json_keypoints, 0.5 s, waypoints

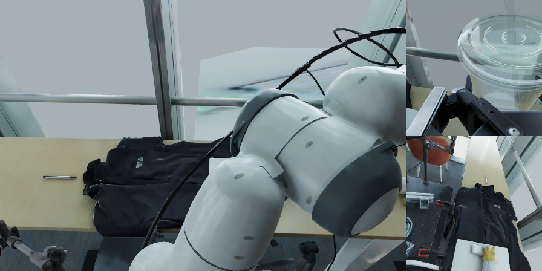R 563 -519 445, 90 15 -42, 18 -98 2, 75. Camera -135 -38 978, 71 4 -70, 5 -100 0
{"arm": {"points": [455.1, -536.9, 495.7, 554.2, -471.9, 444.5, 570.9, -565.4, 446.3]}}

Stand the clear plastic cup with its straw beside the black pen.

{"arm": {"points": [515.4, -385.4, 644.8, 605.2, -318.6, 593.4, 626.0, -369.8, 592.9]}}
